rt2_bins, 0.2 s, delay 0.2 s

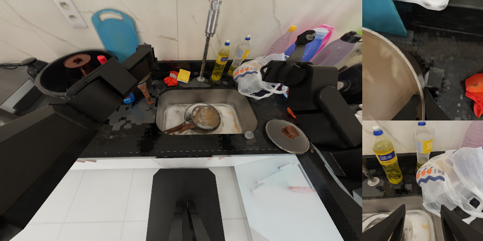R 597 -333 223, 89 -7 -46, -8 -100 -1, 44. L 790 213 83, 42 18 -89, 21 -97 -10, 5. Base. Camera 217 23 479, 50 0 -87, -1 -100 -1

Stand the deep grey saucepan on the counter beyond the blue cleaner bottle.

0 128 128 128 128 128 128 139 125 126 121 126 131 128 254 128 128 128
